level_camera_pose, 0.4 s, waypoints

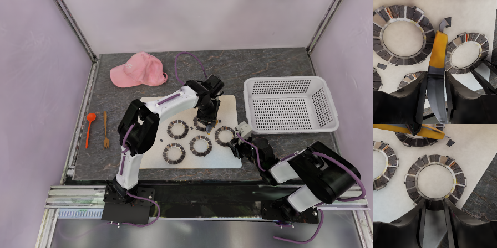R 136 920 378, -53 40 75, 81 0 58, 26. L 48 881 448, 27 95 13, 94 -22 -27, 25. Camera 945, -6 89 45, 100 6 0
R534730344447540575581500558026 L512720362527595513594478473025

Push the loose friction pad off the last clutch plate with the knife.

R535733343448543573581500558026 L513720358529595506592474472000
